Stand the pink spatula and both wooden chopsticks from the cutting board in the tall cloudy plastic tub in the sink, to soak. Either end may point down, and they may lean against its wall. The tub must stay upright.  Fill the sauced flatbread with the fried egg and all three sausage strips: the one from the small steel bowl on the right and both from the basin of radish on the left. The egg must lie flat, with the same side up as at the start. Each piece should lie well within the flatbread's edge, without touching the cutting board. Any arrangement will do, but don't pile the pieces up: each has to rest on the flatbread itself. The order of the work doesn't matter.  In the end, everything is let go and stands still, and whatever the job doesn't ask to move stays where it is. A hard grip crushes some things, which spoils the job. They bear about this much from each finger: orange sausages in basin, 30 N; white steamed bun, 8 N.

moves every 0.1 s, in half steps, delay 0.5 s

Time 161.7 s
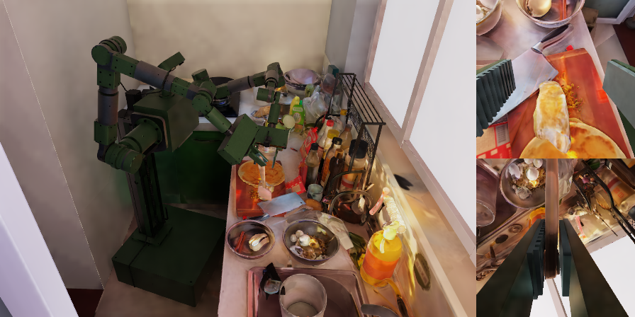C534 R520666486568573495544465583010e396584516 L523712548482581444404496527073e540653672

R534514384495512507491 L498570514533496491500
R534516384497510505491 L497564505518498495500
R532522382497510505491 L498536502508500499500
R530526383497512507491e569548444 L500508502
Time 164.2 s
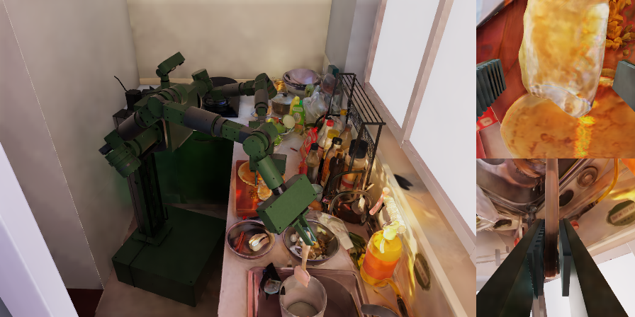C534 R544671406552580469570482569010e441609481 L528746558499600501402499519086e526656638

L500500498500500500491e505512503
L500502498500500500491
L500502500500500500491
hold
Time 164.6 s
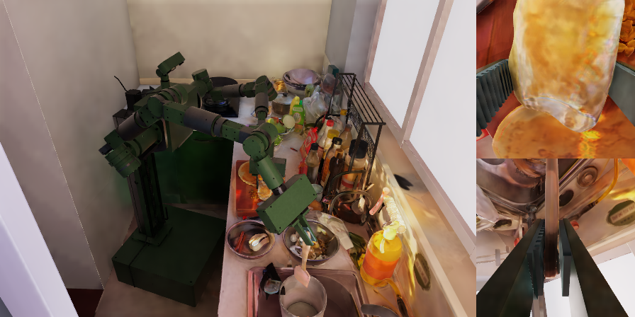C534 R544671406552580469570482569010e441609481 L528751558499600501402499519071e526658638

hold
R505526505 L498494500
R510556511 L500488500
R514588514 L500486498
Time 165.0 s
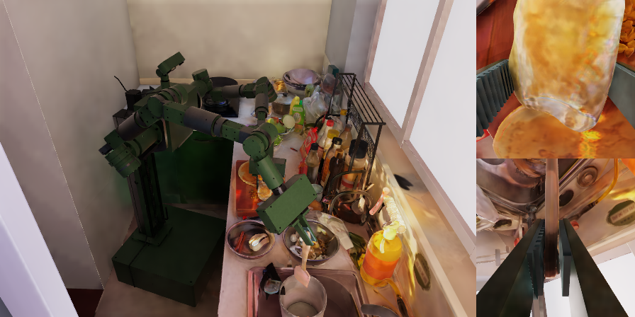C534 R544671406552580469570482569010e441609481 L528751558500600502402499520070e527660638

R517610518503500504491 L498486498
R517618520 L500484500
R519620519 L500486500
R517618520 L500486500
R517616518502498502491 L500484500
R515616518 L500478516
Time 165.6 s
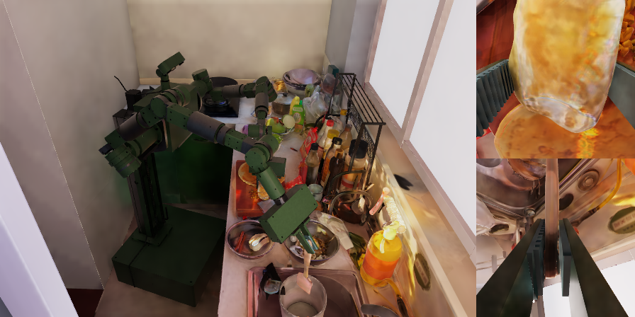C534 R546683407552579468570482569010e443611482 L528749558499600502402499519070e527659638

R515616518 L503474534
R512604516 L506484570500498500490
R512590514 L506496600500496500490
R508570511 L508498610498496498490e548484610
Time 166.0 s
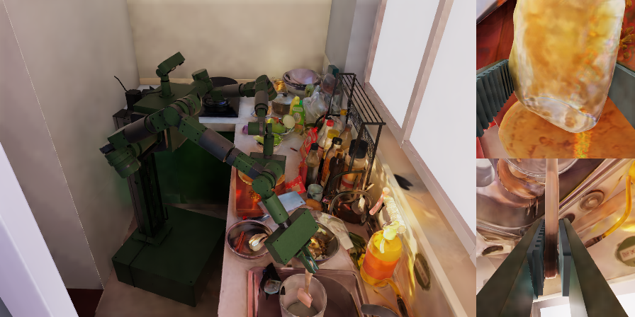C534 R551711412551580470569482570010e453620482 L528746558500600502402499519070e527656640

R505554509 L507498618498496500490e545490615
R503530504 L507518590
R498508502 L506534558500496500490
L502536526
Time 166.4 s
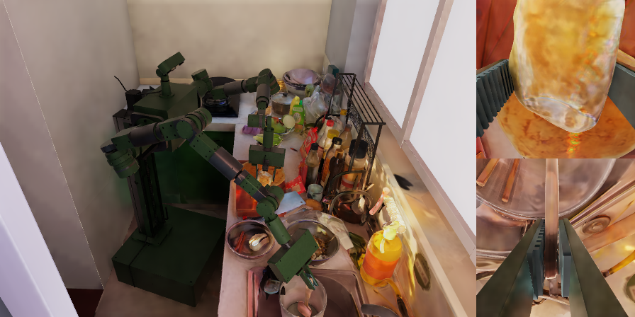C534 R554734415551580470569482570010e460630481 L528743572499600502402498518070e532652652

L499534508
L500518502
hold
hold
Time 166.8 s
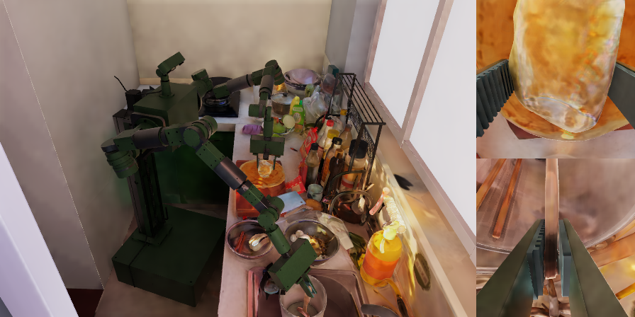C534 R555742417551581471569482570010e464635481 L529746591499600501401499515070e539651669

hold
R500500500500500502523 L500500500500502500517
R500500500500500502523 L500500500500500500517
R500498500500500500513 L500498500500500500507
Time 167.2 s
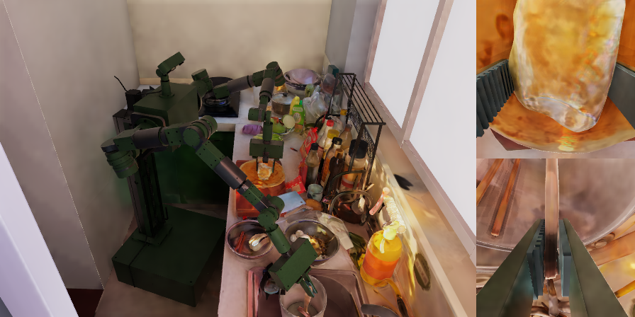C534 R555742417551581471569482570010e464635481 L529750592499600502401499515070e540653670

hold
R495474497502502502500 L500470500
R491448495 L500440500
R481416497504506501500 L507412517
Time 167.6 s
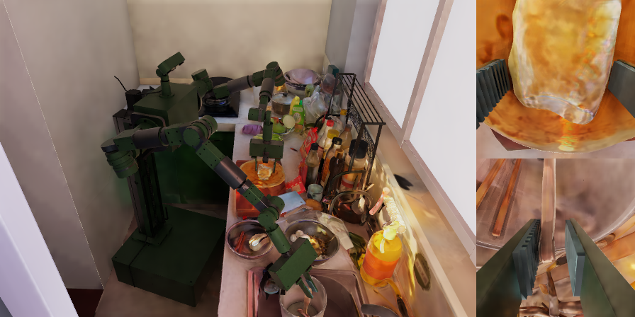C534 R555742417550581471569482570026e464635481 L529750592499600501401499515083e540653670

R474394500507510503500 L509394537
R456412533511520506500 L519420574496500499488
R437442568516528512500 L526454607494500499488
R432468587516530514500 L532470621492498501487
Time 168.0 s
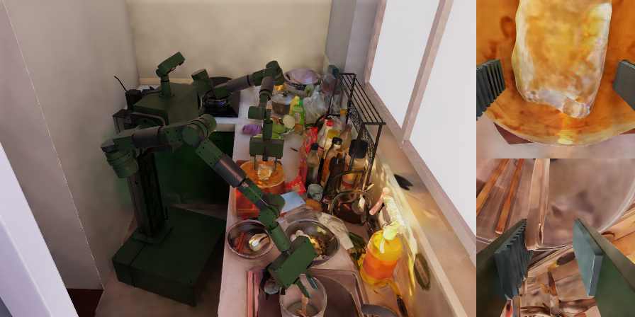C534 R554738417550582471570482569032e462632482 L529746592499600502401499515087e540650672

R431492597518532514500 L530478621492498501490
R433496597518532512500 L530482625494498501487
R431500599518532514500 L530482621494500501490
R429498599520532513500 L528482623494500501487
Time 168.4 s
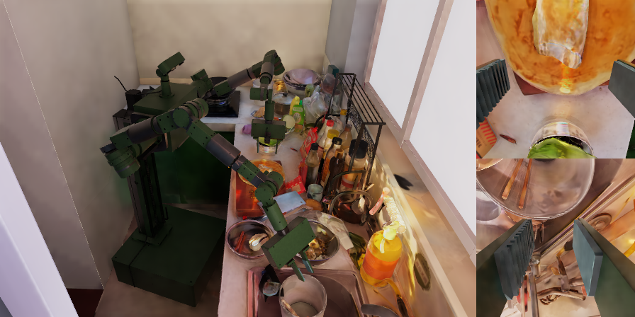C534 R544719423541587472581480556032e456619491 L532728607499600500401499516076e539643690

R431498597520530513500 L530482625494498501490
R431500597518530514500 L530482623492498501487
R429502597518532514500 L528484623492498501490
R433518595518532512500 L528484623494498501487
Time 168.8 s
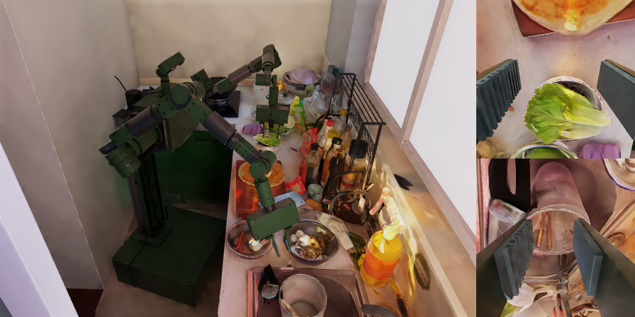C534 R529719444525594477594482530032e453610508 L538724634498600495401499516059e537646721

R436536590518530512500 L528486623494498501490
R446562572516524510500e501502504 L527508617492498501489
R456582559511520508500e512510486 L524530614494498501492
R471574538509512507500 L517548576
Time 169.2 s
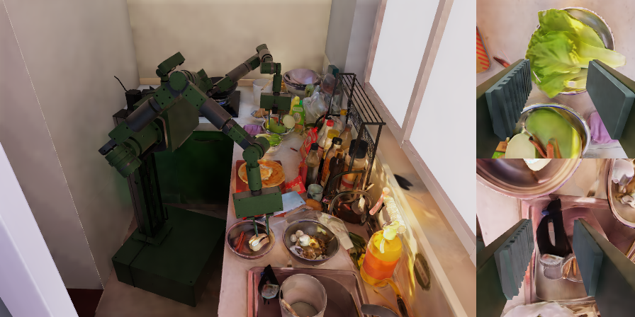C534 R513720464511599487599489504032e450606520 L545720660497599490401499516041e527655748

R484562518505506503500 L508558539496498503500
R493534507 L502534516
R496508503 L499508504
hold
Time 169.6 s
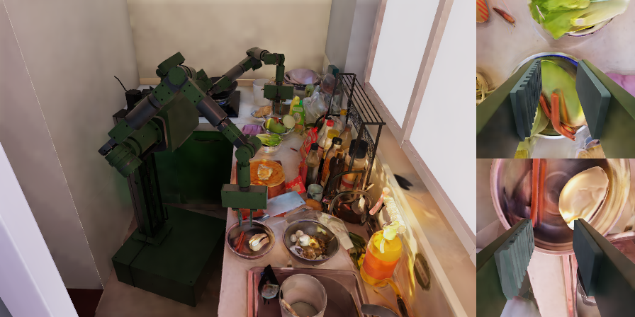C534 R502730480503600496599496485032e449605525 L550720682497599485401500516026e517665765

hold
hold
R496526503500506500500 L503516504
R492554503500512500500 L505534507
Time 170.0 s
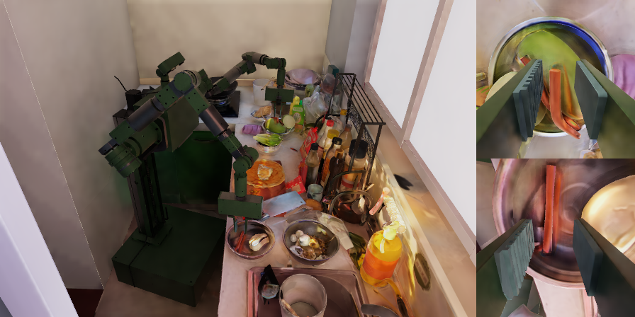C534 R499741483501600499598499480032e453609523 L552729691496599484401498515025e511672772

R492560501500512502500 L503538506
R494556501502510502500e524526472 L503534504
R496546501e518518469 L502530502
R498536500 L500526500
R500520500500500500468 L498514500500500500486
R500506500500500500468 L498504500500500500486
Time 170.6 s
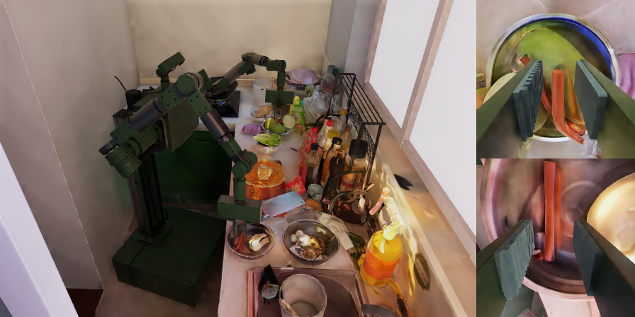C534 R498747484501600499597499475032e455611522 L552733691496599484401499515025e510674772

R500502500500498500485 L500502500500500500490
R500500500500498500493 L500502500500500500494
R500500500500500500493e494496487
R500500500500500500493e494496489
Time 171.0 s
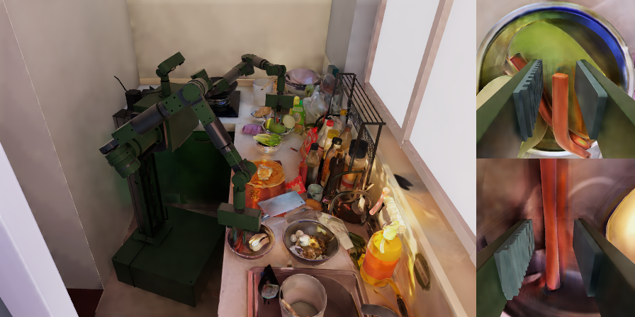C534 R498756484501600500596499471024e459616518 L553738692496599484401499515021e510675773

hold
hold
hold
hold
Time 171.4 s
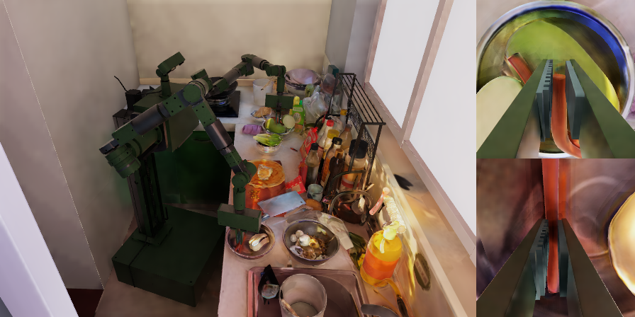C534 R498756484501600500596499471008e460616518 L552739692496599484401499515010e510676773

L500472500
L500446500502502500500
L499422478512514500500
L496406456522526501500
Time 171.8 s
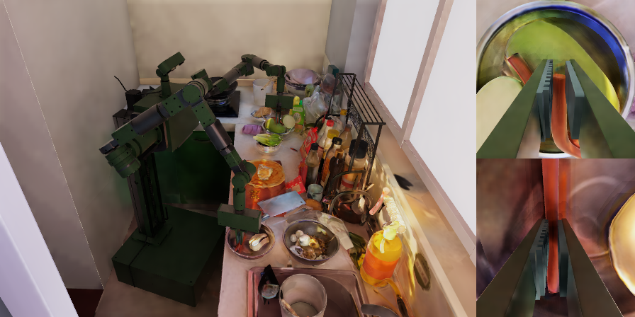C534 R498757484501600500596499472008e460616516 L552739692496599484401499515010e510675773

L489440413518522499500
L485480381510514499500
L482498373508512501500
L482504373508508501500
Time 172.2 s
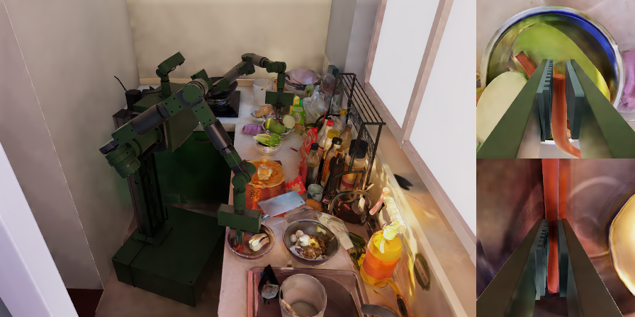C534 R498757484501600500596499472008e460616516 L552730691495599488402497519010e514670768

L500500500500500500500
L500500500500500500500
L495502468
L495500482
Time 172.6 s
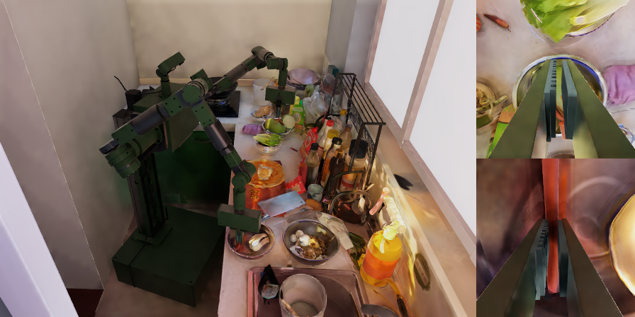C534 R498757484501600500596499472008e460616516 L550721668495600498405496531005e526657752

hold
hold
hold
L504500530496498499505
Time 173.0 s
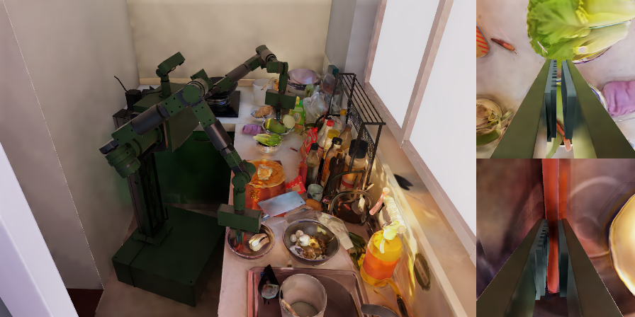C534 R498757484501600500596499472008e460616516 L548722661494600499405495532004e530654744

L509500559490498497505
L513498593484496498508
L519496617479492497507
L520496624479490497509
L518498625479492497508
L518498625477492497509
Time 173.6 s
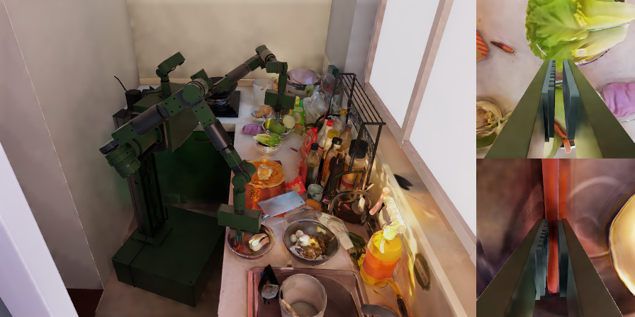C534 R498757484501600500596499472008e460616516 L549722665495600497405496531007e528656747

L516498627477492497507
L515524617479492497507
L515552607479492497505
L508562570486494498500
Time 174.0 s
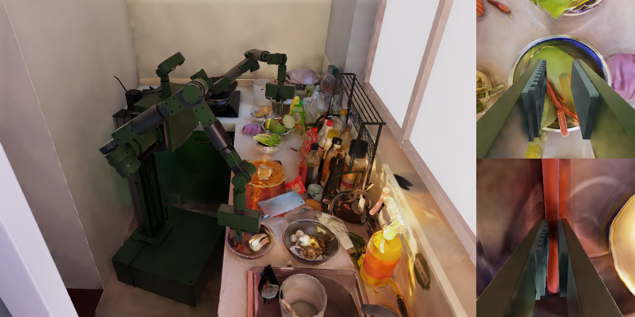C534 R498757484501600500596499472008e460616516 L553721689497598483404502528021e512670770

L503564536492496499500
L502536514
L499510504
hold
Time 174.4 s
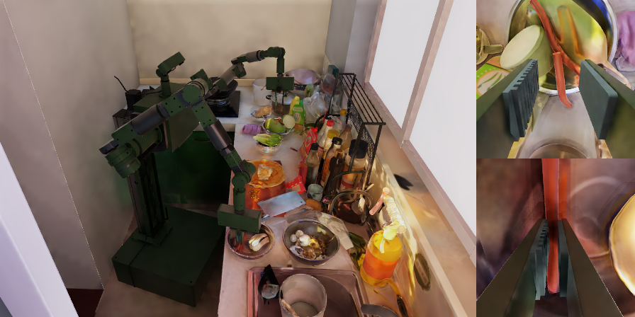C534 R498757484501600500596499472008e460616516 L557724715501594467403509523033e493684783

hold
L502518488505494503495
L503538477507488505495
L501540476505490503495
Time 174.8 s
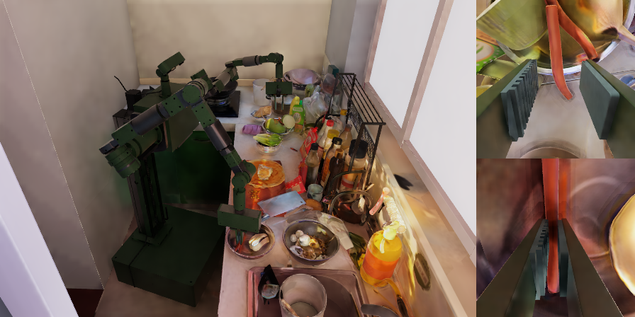C534 R498757484501600500596499472008e460616516 L557734723502592462403511520033e485690786

L501538480504494501500
L502534486
L501530490
L499516494500500500486
L500504498500500500486
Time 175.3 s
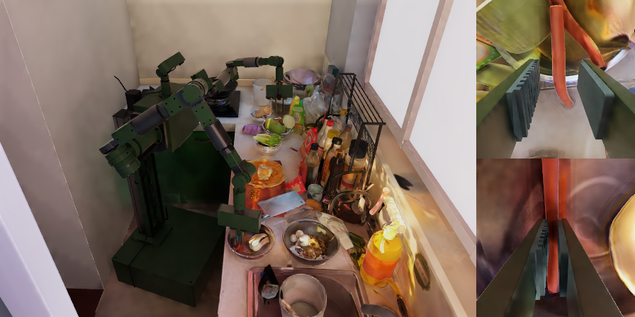C534 R498757484501600500596499472008e460616516 L558739719503593465401508514028e486689786

L500502500500500500489
L500502500500500500492
L500500500500500500495
hold
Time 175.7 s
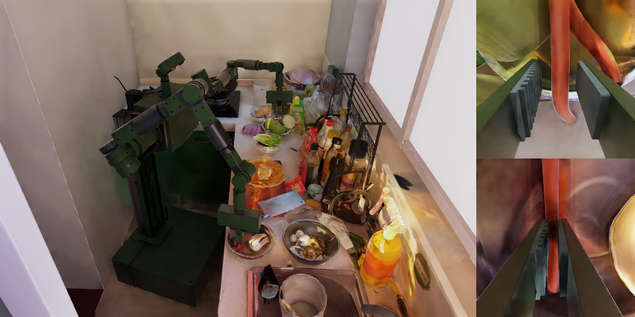C534 R498757484501600500596499472008e460616516 L558745717503594466401508513023e487689786

hold
hold
L498476502504500501504
L497452505510502503500
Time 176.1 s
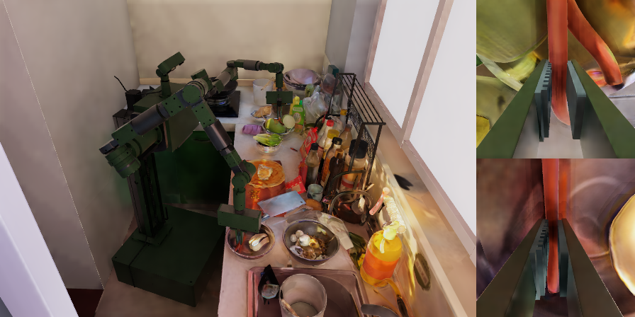C534 R498757484501600500596499472008e460616516 L558746717503594466401508513011e487689786

L495424497523506505490
L493402491531510508490
L492408457535512507500
L489420425535510505500
L487456397525508503500
L487492383514506502505
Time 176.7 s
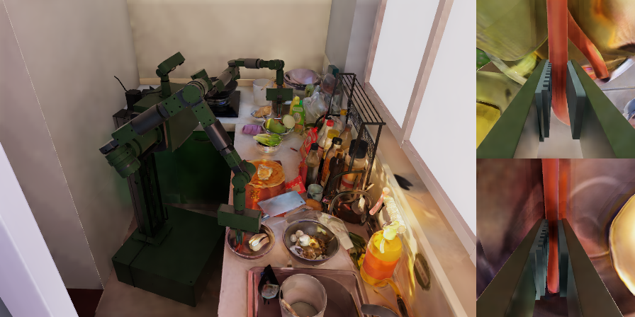C534 R498757484501600500596499472008e460616516 L557739717501596472401505514010e491686784

L485504379510506503500
L484504377508504501500
L487506379508504501500
L486506377508504503500
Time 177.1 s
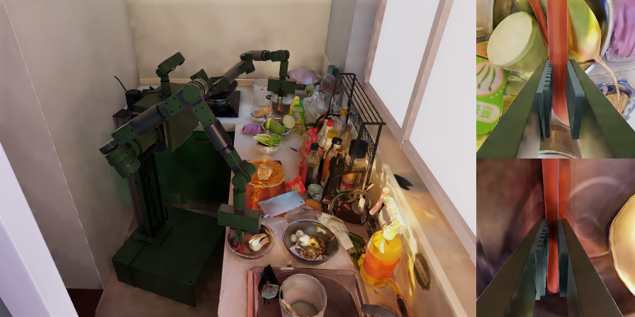C534 R498757484501600500596499472008e460616516 L555721706495600496402496520010e510671772

L485508379508504503500
L484508377510504501500
L485506379510502501500e537456365
L484506377508504503500
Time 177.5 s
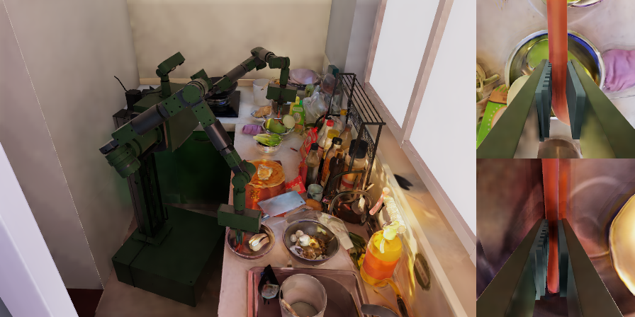C534 R498757484501600500596499472008e460616516 L552721680494600504403493522011e525659753

L484506377508504503500
L484506377508504501500
L482508377508504501500
L482508377508502503500
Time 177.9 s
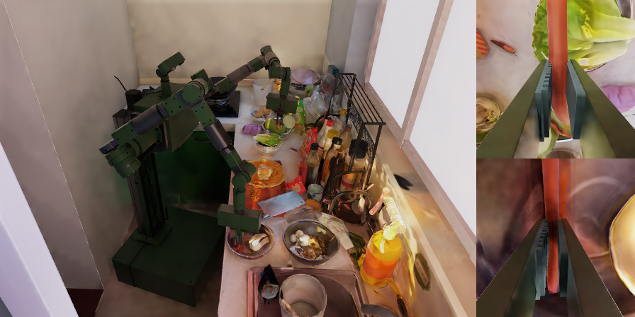C534 R498757484501600500596499472008e460616516 L549723651493599512403490523011e537649723

L483508379510504503500
L485510379508504501500
L483520385508502501500
L483528395508502501500
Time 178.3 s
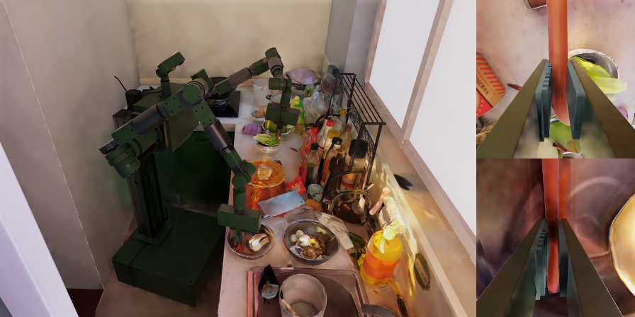C534 R498757484501600500596499472008e460616516 L546724627492598517404488524011e540645697

L486548415
L489568437
L490572461
L495568477
